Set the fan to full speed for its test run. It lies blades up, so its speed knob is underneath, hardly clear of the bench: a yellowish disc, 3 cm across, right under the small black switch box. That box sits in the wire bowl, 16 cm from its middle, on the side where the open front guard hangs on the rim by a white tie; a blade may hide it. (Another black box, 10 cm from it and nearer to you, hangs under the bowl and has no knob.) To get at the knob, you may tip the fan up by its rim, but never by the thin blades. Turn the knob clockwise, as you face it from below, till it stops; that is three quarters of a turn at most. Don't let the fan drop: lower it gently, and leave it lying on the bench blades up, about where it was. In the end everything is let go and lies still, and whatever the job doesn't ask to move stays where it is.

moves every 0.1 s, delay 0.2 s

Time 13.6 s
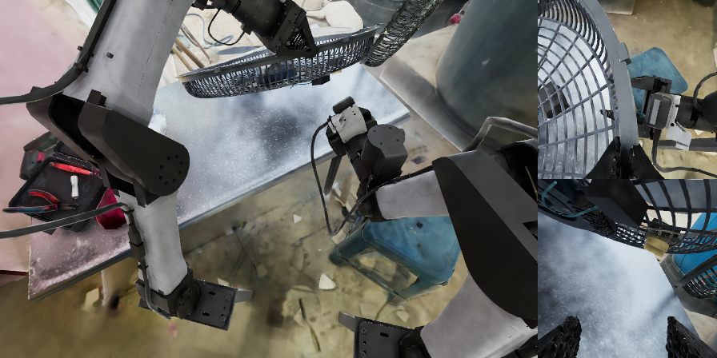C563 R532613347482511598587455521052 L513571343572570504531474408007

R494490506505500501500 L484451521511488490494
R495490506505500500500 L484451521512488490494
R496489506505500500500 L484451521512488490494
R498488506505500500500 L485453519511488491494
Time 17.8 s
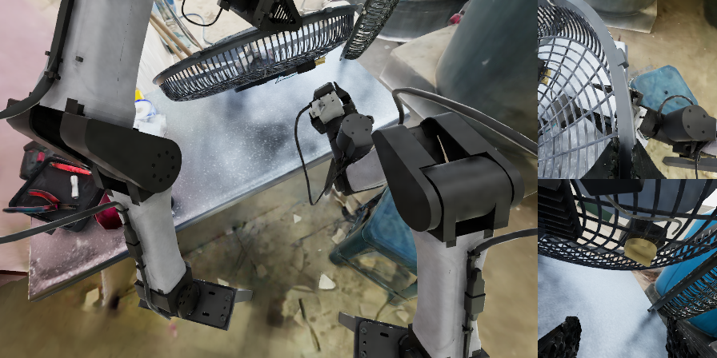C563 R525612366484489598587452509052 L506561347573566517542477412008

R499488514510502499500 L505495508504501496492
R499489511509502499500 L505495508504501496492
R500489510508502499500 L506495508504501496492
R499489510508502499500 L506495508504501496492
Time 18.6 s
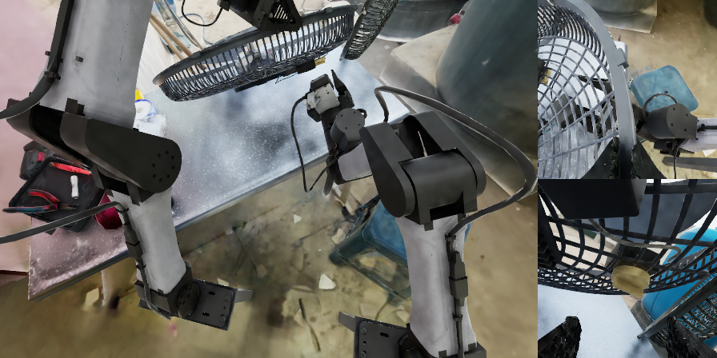C563 R524609374487477596587451500052 L506561347573566517542477412008

R501494502504501499500 L505494508504501496492
R501493502504501499500 L504494508504500497492
R501493502504501499500 L504494508505500497492
R501494501503501499500 L504494508505500497492
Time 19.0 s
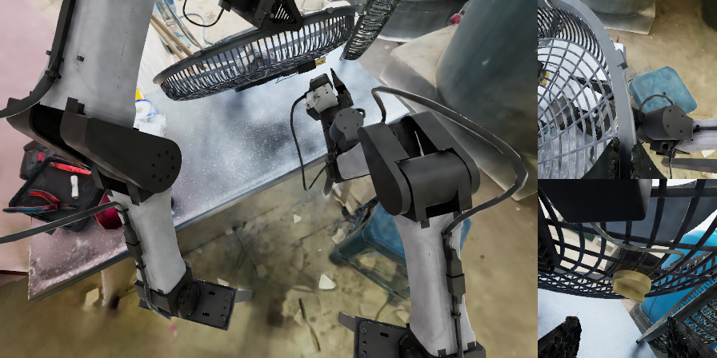C563 R524609374487475596587451500052 L507561347574566517541476412008

R501495501 L504494508505500497492
R501497500 L504494508505500497492
L503494508504500497492
L503493508504500497492
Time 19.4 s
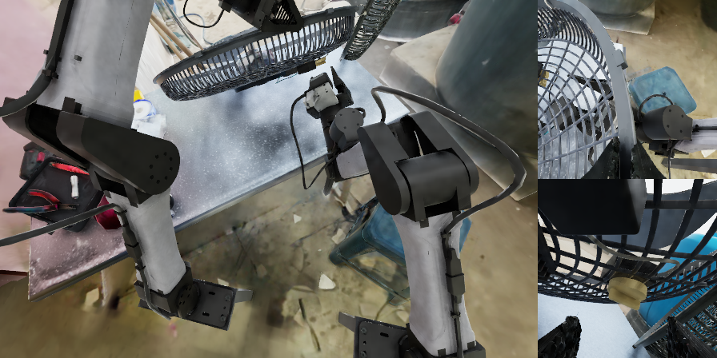C563 R524607375487473596587451498052 L507561347574565517541476412008

L504493508504500497492
L504493508505500497492
L504493508505500497492
R499497510505500501500 L503493508504500498492
R497493520510500503500 L503494508505500498492
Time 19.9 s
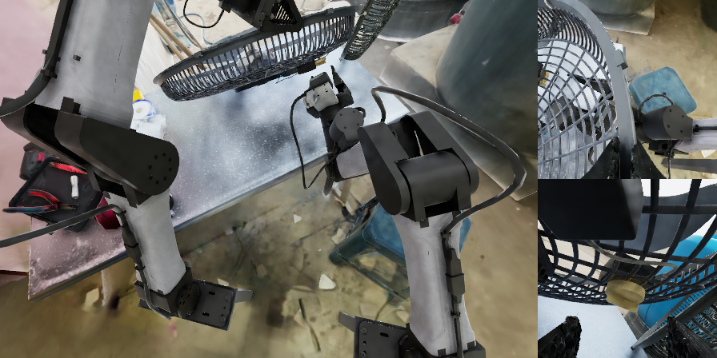C563 R524607375487473595587451497052 L507561347574565517541476412008

R497493522511500503500 L503494508505501498492
R499496517509500502500 L503494508505501498492
R501498508505500501500 L503494507505501498492
R502498504 L503494507505501498492
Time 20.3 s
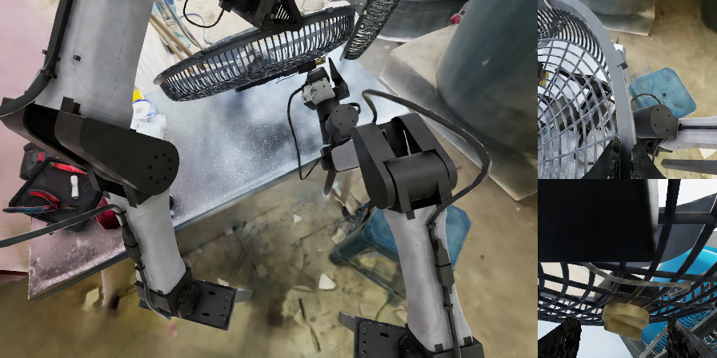C563 R522605381488463592588453493052 L507561347574565517541476412008

R502499501500500500495 L503495507505501498492
R502500501500500500495 L503495507505501498492
R502500501500500500491 L503495507505501498492
R502500501500500500491 L503495507505501498492
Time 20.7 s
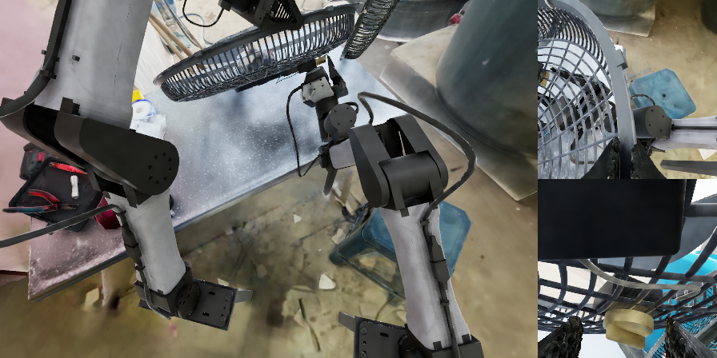C563 R522604382488460591588454491049 L507561347574565517542476412008

R502500501500500500491 L503495507505501498492
R501500500500500500491 L503495507505501498492
R500501500500499500491 L504496507505501498492
R500501500500499500491 L504496507505501498492
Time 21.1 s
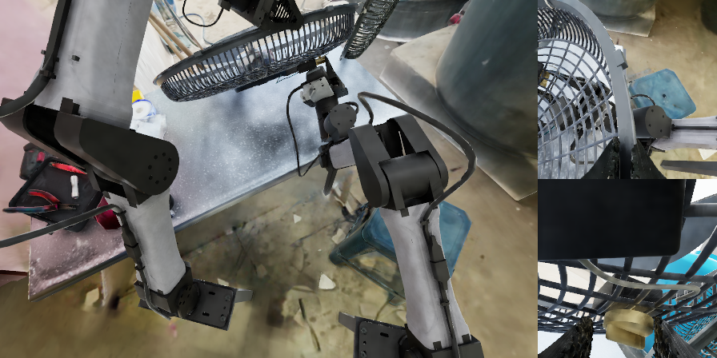C563 R522604382488460591588454491036 L507561347574565517542476412008

R499502501499499500491 L504496507505501498492
R498502501499499500493 L504496507505501498492
R498502501499499500495 L504496507505501498492
R498502501499499500495 L504496507505501498492
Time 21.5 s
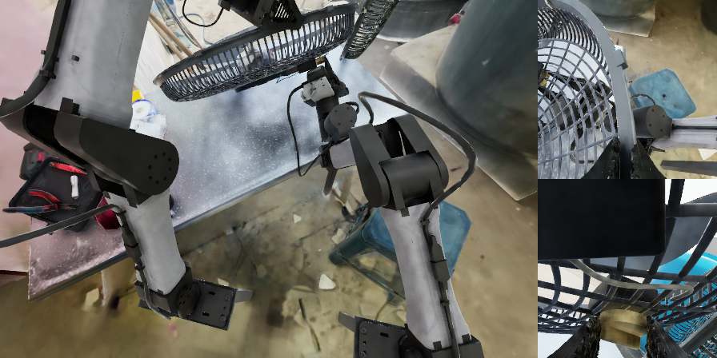C563 R523604382489459591588454490029 L507561347574565517542476412008

R498502501496491508506 L504496507505501498492
R498502501494483516500 L504496507505501498492
R497502500490477524500 L504496507505501498492
R497503500487474528500 L504496507505501498492
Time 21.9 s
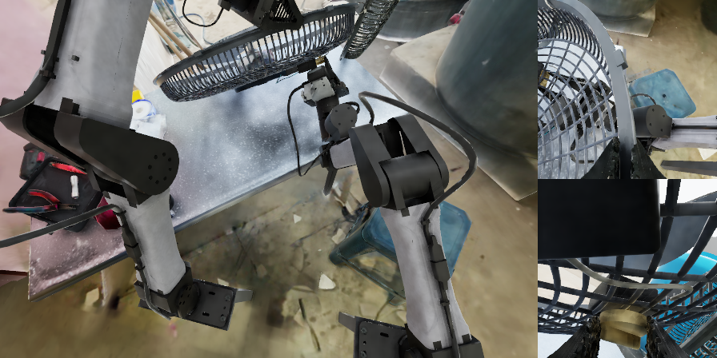C563 R523604382488459591590456493029 L507560348574565518542476412008

R497503500484473530500 L504496507505501498492
R496503500481472531500 L504496507505501498492
R495503500478472530500 L504495507504501498492
R495502500476471530500 L504495507504501498492
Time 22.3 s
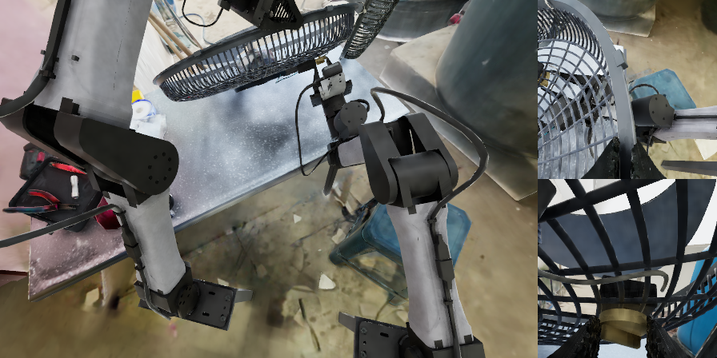C563 R523604382476460588596478516029 L507561348574565517542476412008

R495502501476471529500 L504495507504500498492
R495502501476471529500 L504494507504500498492
R494501501477471530500 L504494508504500498492
R493500502479471530500 L504494508504500498492
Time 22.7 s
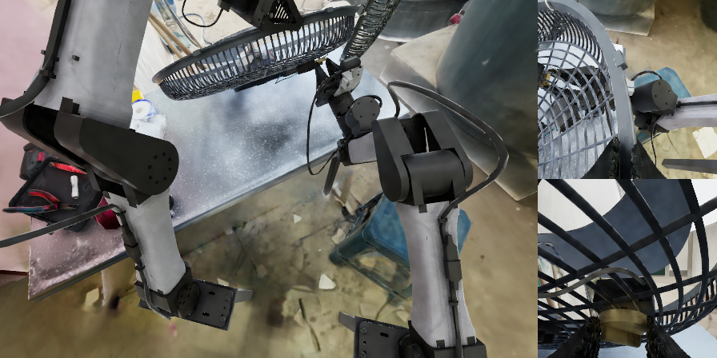C563 R523605381462464585590506543029 L507561347574565517541477412008

R493499502480470531500 L504494508504500498492
R495499502482471532500 L504494508504500498492
R494500500482473533500 L504495507504500498492
R493500499481474534500 L503496506504500498492
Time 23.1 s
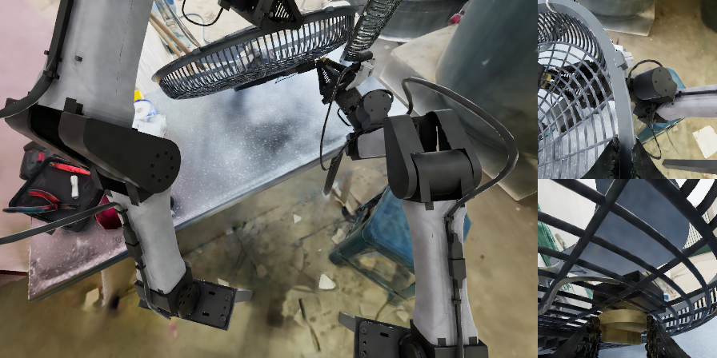C563 R524604382449465578570535562029 L507560348574565517541477412008

R493500499484481526500 L503496505504500498492
R493500498489487517500 L503496505504500498492
R493499498492493509520 L503496505504500498492
R494499499496496505521 L503497505504500498492
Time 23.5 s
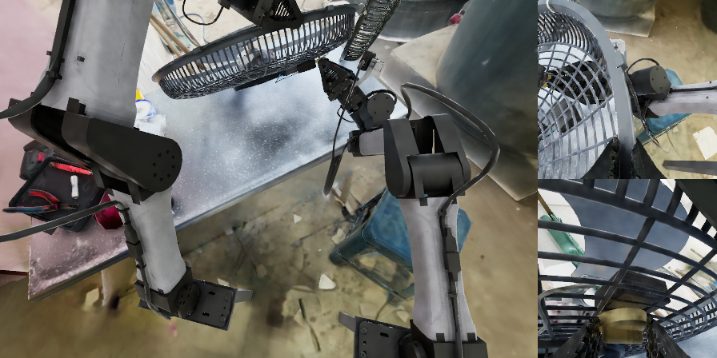C563 R524604382443460572544559567029 L507560348574565517541477412008

R494499499498498503512 L502496506504500498492
R495499500 L501495506504499499492
R495499500 L501495507504499499492
R498499500 L501495507504499499492
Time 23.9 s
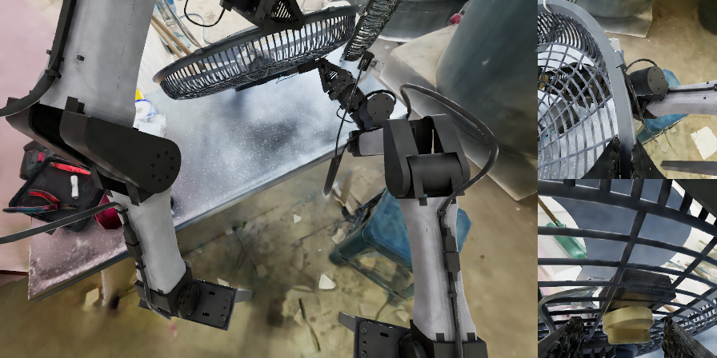C563 R523604382442460571537565566048 L508561348575564516540476412008

R500501499506511486500 L501495507504499499492
R501503498512522473500 L501494507504499499492
R502503498515533462500 L501495507504499499492
R504491501518539456500 L501494507504499499492
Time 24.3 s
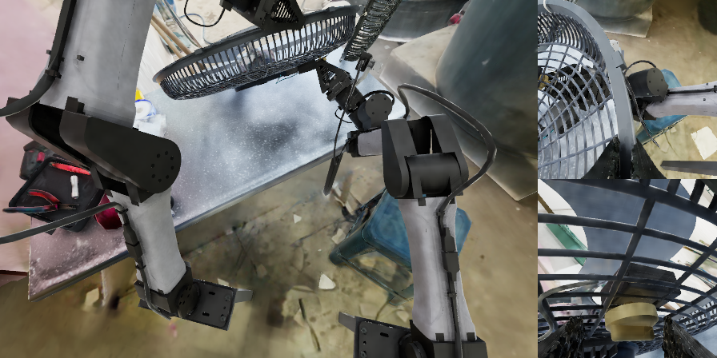C563 R522606381442462572542562566048 L508561348575564516540476412008

R507476503524543454500 L501494507504499499492
R510472505527546454500 L501494506504499499492
R513479504526547453500 L501494507505499499492
R516487503524548453500 L501494506504499499492
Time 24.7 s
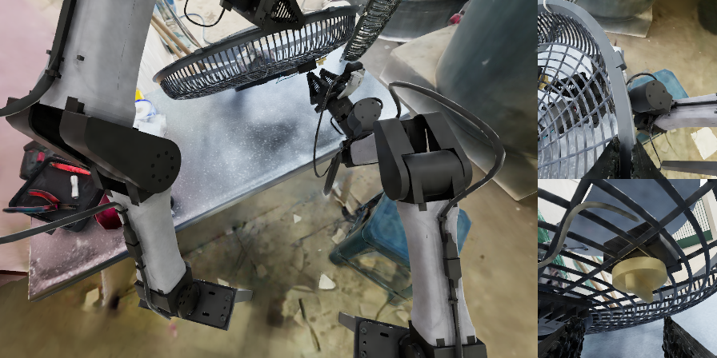C563 R519610380453470583579529555048 L508561348575564516540476412008

R517486502523548452500 L501495506504499499492
R517483501522549451500 L501495506504499499492
R515483499518536464500 L501495506504500499492
R511484497513523477500 L501495506504500499492
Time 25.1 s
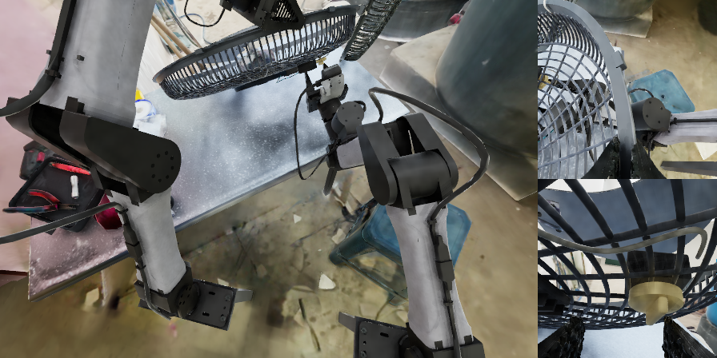C563 R520609382475468591596480519048 L508561348575564516540476412008

R510484496510513488500 L501495506504500499492
R508484496508508493500 L501495506504500499492
R505487497506505496500 L501495506505500499492
R504491498504504498500 L502495506505500499492
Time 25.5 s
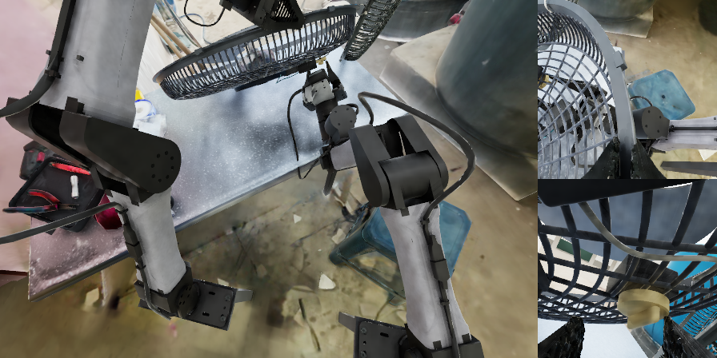C563 R522608382486464592590457497048 L507561348575564517541476412008

R503493498503502499500 L502495506504500499492
R502495499 L502495506504500499492
R502497499 L502496506504500499492
R501497499 L502496506504501499492
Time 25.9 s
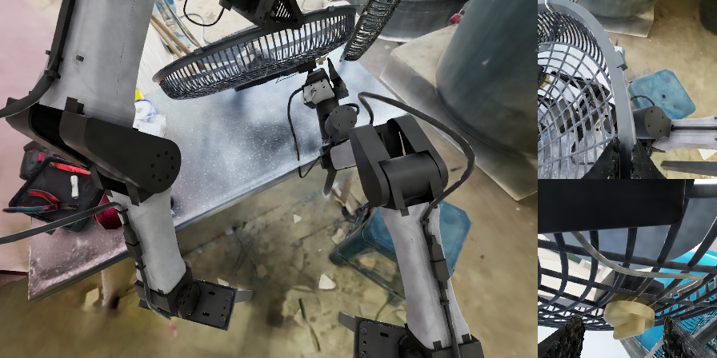C563 R522606382488461591588454492048 L507560348575564517541476412008

R501497499 L502497506504501499492
R501498499 L502497506504501498492
R501498499 L502497506505501498492
R501498499 L502497506504501498492
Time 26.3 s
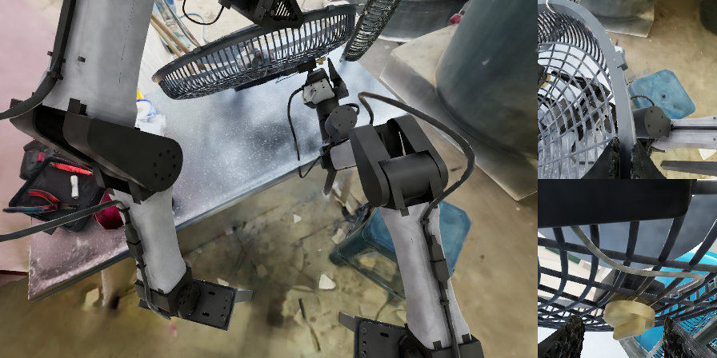C563 R523606382488461591588454492048 L507560348574565517541476412008

R501498499 L503497506504501498492
R501498499 L503497506504501499492
R501498499 L503497506504501498492
R501498499 L503497506505501498492
R501498499 L503497506504501498492
R501498499 L502497507505500499492
R501498499 L502496507505500499492
R500498499 L502496507505500499492
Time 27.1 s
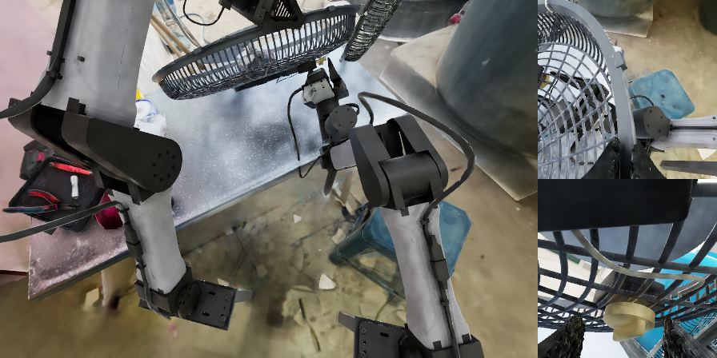C563 R523606382488461591588454492048 L507560347575564517541476412008

R500497500 L502496507505500499492
R501495501 L502496507505500499492
R501495501501500500495 L502496507505500499492
R500495501501500500495 L502496507505500499492
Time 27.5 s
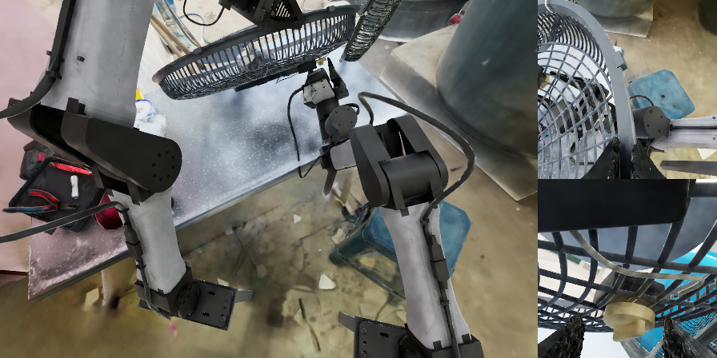C563 R523606382488461591588454492048 L507560347575564517540476412008

R500495501501500500491 L502496507505500499492
R499495501501500500491 L502496507504500499492
R499495501501500500491 L502496508504500499492
R499495501501500500491 L502495507505500499492
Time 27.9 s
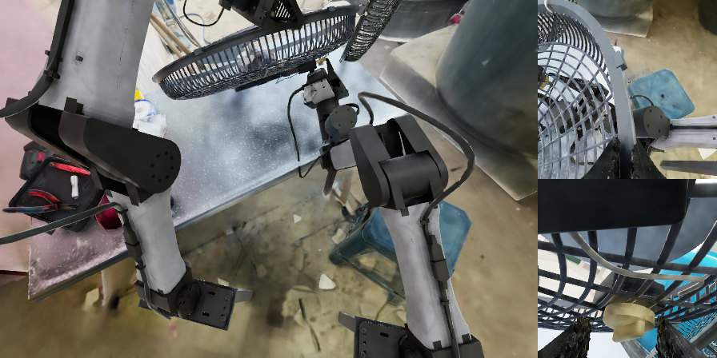C563 R523606382488461591588454492039 L507560347575564516540476412008

R500496501501500499491 L502495507505500499492
R499497501500499499491 L502495507504500499492
R499497501500499499492 L502496507504500499492
R498497501500499499495 L502495507505500499492
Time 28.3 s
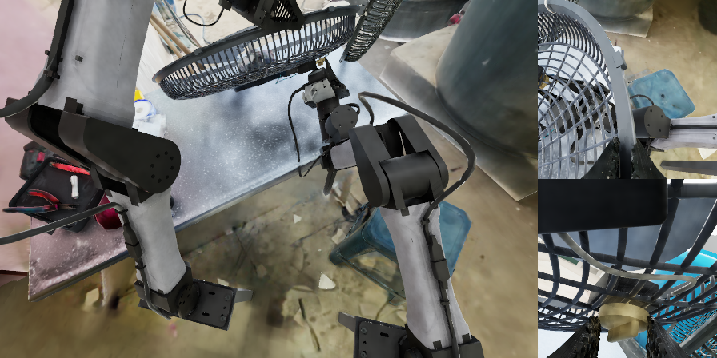C563 R523605382489460591589455491030 L507560347575564516540476412008

R498497501500499499495 L502495507504500499492
R497497501497491507506 L502495507504500499492
R497497501495483516500 L502495507504500499492
R497498501491477523500 L502496507504500498492
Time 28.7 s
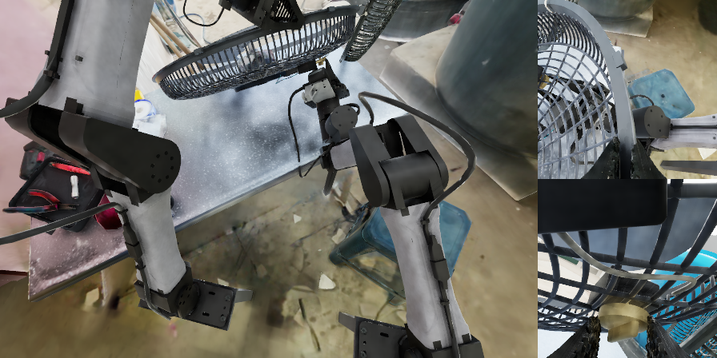C563 R523605382489460591589455491030 L507560347575564517540476412008

R497498501487475528500 L502496506504500498492
R496499501484474530500 L502496506504500498492
R497499501482473532500 L503496506504500498492
R498499501480473532500 L502496506504500498492
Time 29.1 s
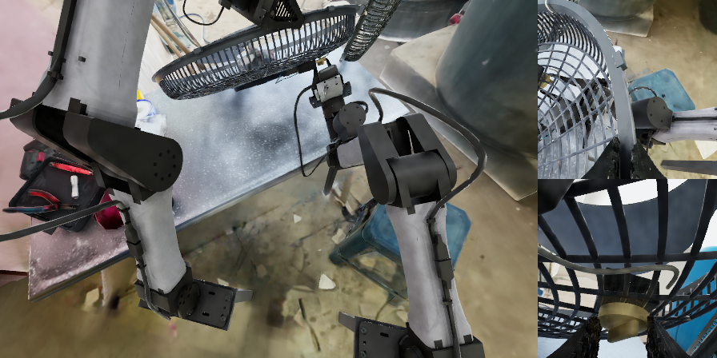C563 R523605382478461589595470511030 L507560348575565517541476412008

R498499501478473532500 L502496506504500498492
R498499501477473531500 L502496506504500498492
R497499501477473531500 L503496506504500498492
R497498501479473532500 L503496507504500498492
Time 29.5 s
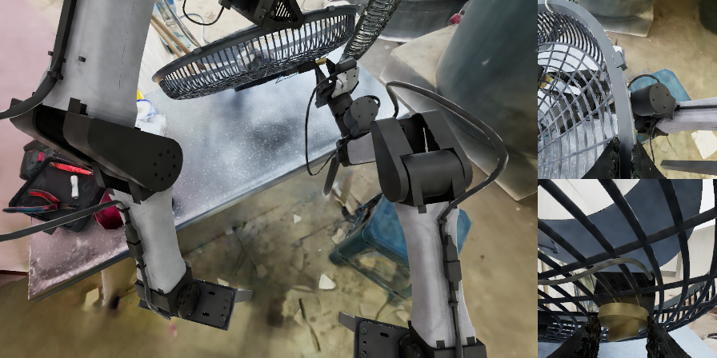C563 R523605382464466587593498538030 L507560348575565517541476412008

R496497501481473532500 L503495507504500498492
R495497501483472532500 L503495507504500498492
R495497501486472532500 L503495507504500498492
R496497501486474533500 L503495507504500498492
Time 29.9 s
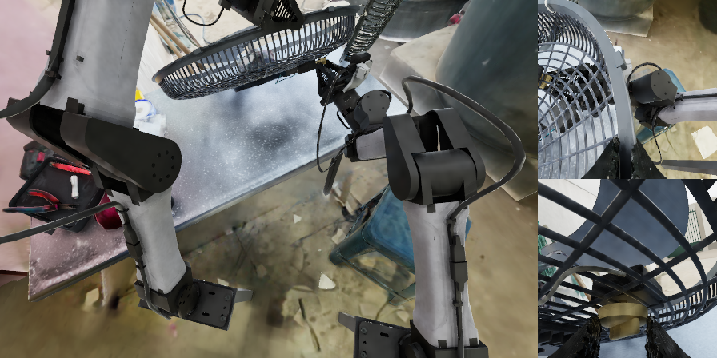C563 R523605381451469582576531557029 L507560347575565517540476412008

R497497500485476534500 L504496506504500499492
R497497499488484525506 L504496505504500499492
R497497499493490516500 L504496505504500499492
R497497500497496510521 L504496505504500499492
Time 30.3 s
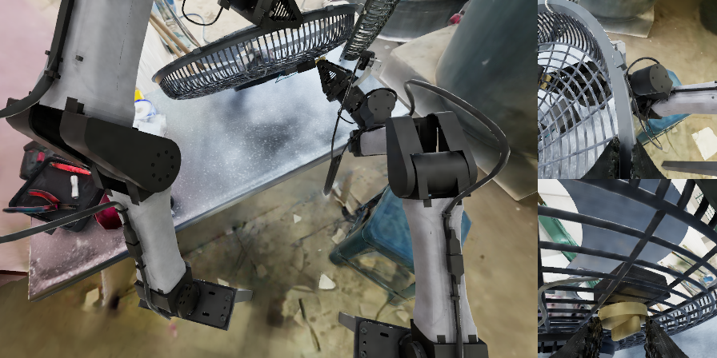C563 R523605382442464573548558566028 L507560348575564517541476412008

R497497500500498506522 L504496505504500499492
R497501500500499504513 L503495505504500498492
R497502500 L503495505504500498492
R497501499 L503495505504500498492
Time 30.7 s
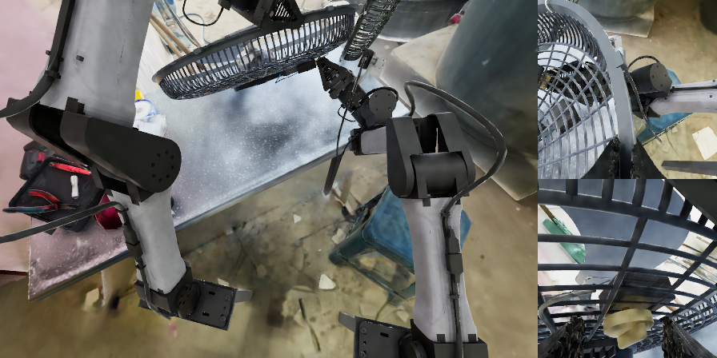C563 R523604382441463572538565565048 L507560348575564517541476412008

R497500499 L502494505504500498492
R498502498507512487500 L502494506504500499492
R499504497514522473500 L502494506504500499492
R499505497516532462500 L502494506504500498492
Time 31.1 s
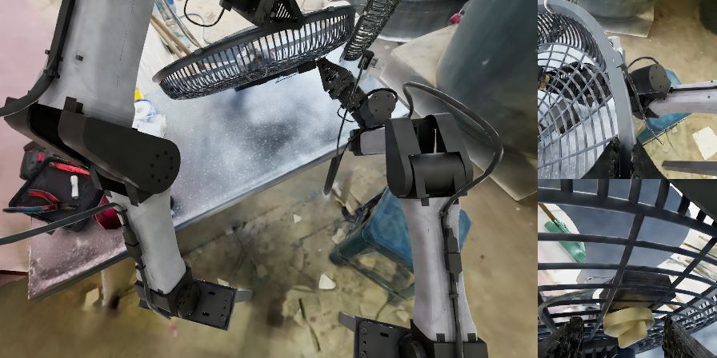C563 R523604382442462572538566566048 L507561348575564517540476412008

R504501499515539455500 L502494506504500498492
R510495504518544454500 L502494505504500499492
R514497508518547454500 L502494505504500499492
R516496507520548453500 L502494506504500499492
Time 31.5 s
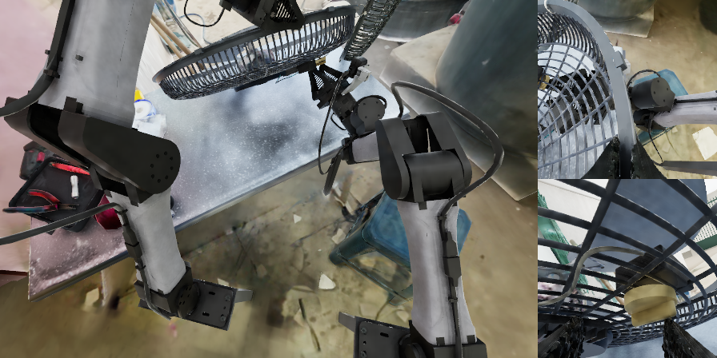C563 R519606379450465579570538561048 L507561348575564517540476412008

R517493505520548452500 L502494505504500498492
R517490504520548451500 L502494505504500498492
R516488502520548449500 L502495505504500498492
R513487500515535462500 L502495505504500498492
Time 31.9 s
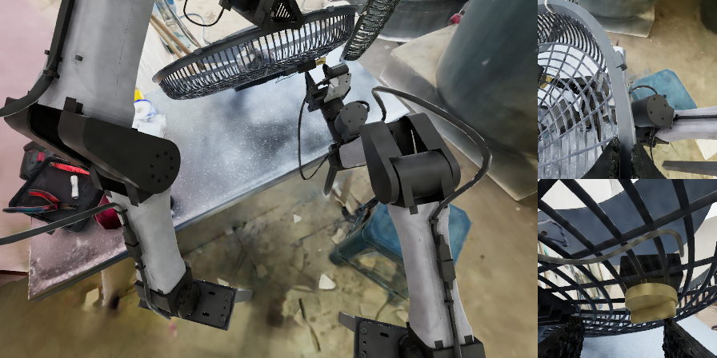C563 R520608381471466589596493529048 L507561348575564517541477412008

R511488498511522475500 L502495505504500498492
R511500497504512486500 L502495505504500498492
R508506499501507490500 L502495505503500498492
R505508500499504492500 L502495505503500498492
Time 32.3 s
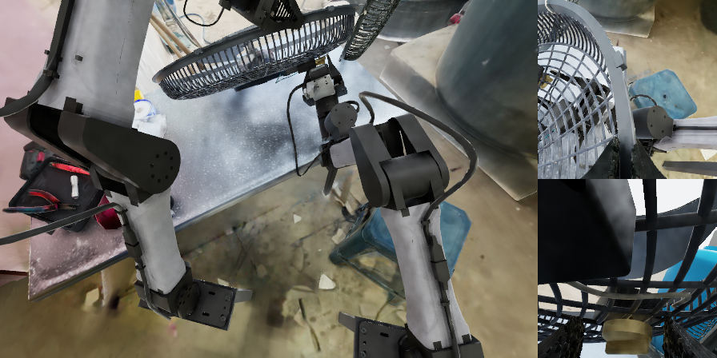C563 R522603382487459590592461495049 L507561348575564517541477412008

R504509500499503493500 L502495505504500498492
R502510500498501494500 L502495505504500498492
R501511500497500496500 L502495505503500498492
R500511501497499497500 L502495505503500498492
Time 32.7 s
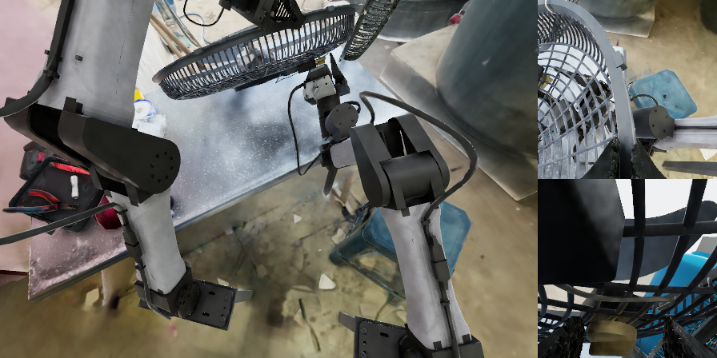C563 R523602382490457590590457490049 L507561348575564517541477412008

R499512501496499498500 L502495505504500498492
R499512501496499499500 L502495505504500498492
R499511501496499499500 L502495506503500499492
R500511501496499500500 L502494506504500498492
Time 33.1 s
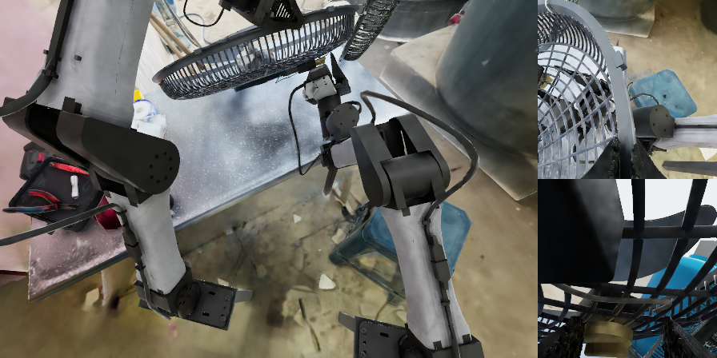C563 R524602382490457590589455489049 L507561348575564517541477412008

R500510502496499501500 L502494506504500498492
R502508502497500502500 L502494506504500498492
R502507503497500502500 L503494506504500498492
R502506503497500502500 L503494506504500498492
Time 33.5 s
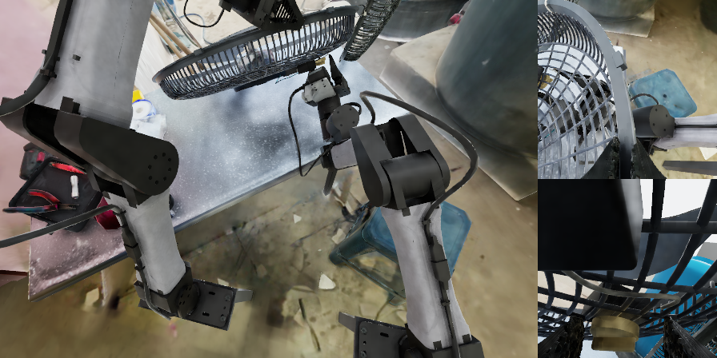C563 R523603381488458590588453490049 L507561348575564517541477412008

R502504502 L502494506504500498492
R501503502 L502494506504500498492
R501504502 L502494506504500498492
R501502502 L502494506504500498492
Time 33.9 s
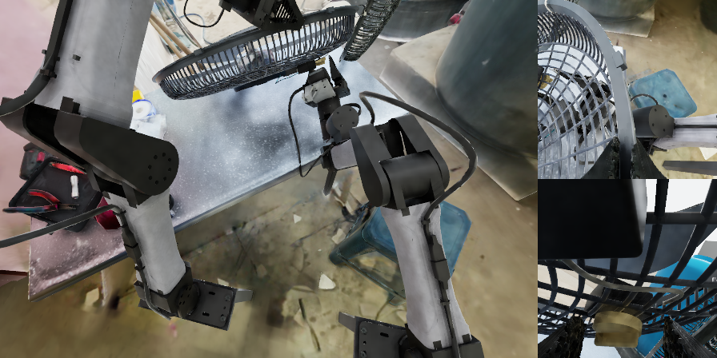C563 R523604381488458590588454491049 L507561348575564517541477412008

L502494506504500498492
L502494506504500499492
L503494506504500499492
R501498500 L502494506504500498492
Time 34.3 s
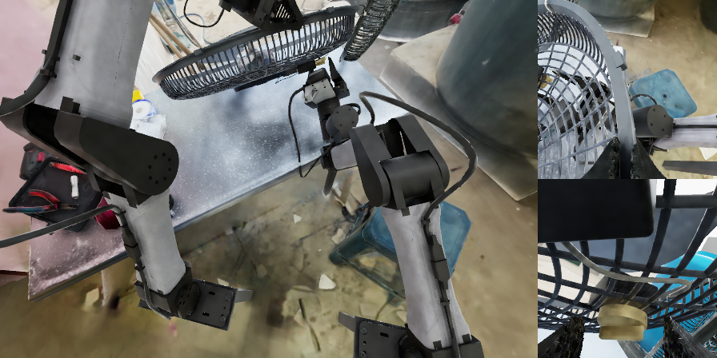C563 R523605382487460591588454492049 L507561348575564517541477412008

R501497500 L502494506504500498492
R501497500 L503495506504500498492
R501497500 L503495506504500498492
R500497500 L503495506504500498492
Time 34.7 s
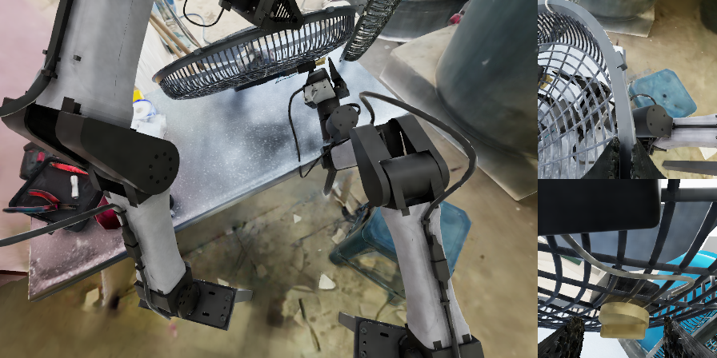C563 R523606382487460591588454492049 L507561348574565517541477412008

R500497500 L503495506504500498492
R500497501 L503495506504500499492
R500497503502500500500 L503495506504500498492
R499497503502500500495 L503495506504500498492
R499496503502500500495 L503495506504500498492
R499496503502500500491 L503495506504500499492
R499497503502500500491 L503495506504500499492
R499497503502500500491 L503495506504500498492
R499497503502500500491 L502495506504500498492
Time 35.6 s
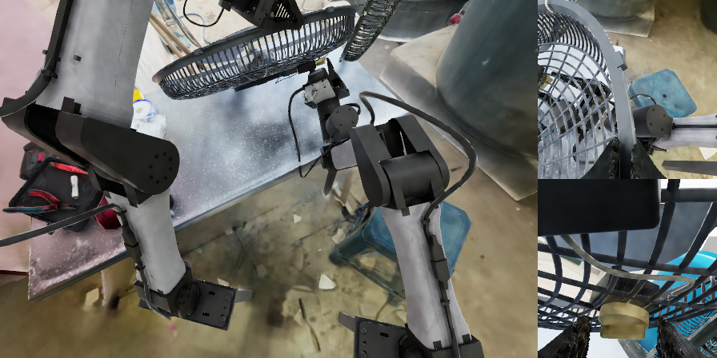C563 R523605382487460591588454492039 L507561348574565517541477412008

R499498502501500499491 L503495506504500498492
R500500501500500499491 L503495506504500499492
R500499501500500499492 L502495506504500499492
R499499501500500499495 L502495506504500498492
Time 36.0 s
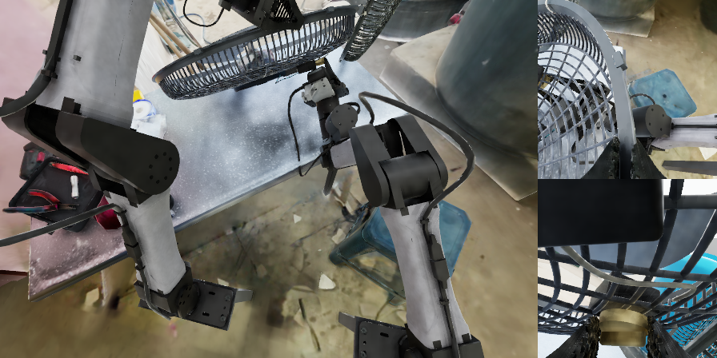C563 R522605382487459590588454492030 L507561348574564517541477412008

R499500501500500500495 L502495506504500498492
R499500501497492509506 L503495506504500499492
R499500501493483518500 L502495506504500499492
R499500500489476527500 L502495506504500499492
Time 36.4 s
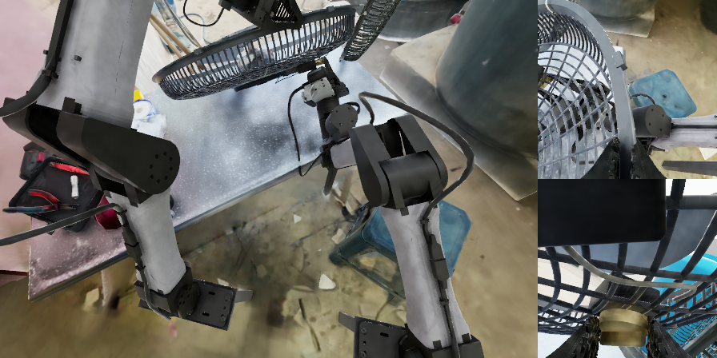C563 R522605382487459590588454492030 L507560348574564517541476412008

R498501500485471532500 L502496506504500499492
R497501500481469534500 L502496506504500499492
R497501500478469534500 L502496505504500499492
R497500499481477526500 L502496506504500499492
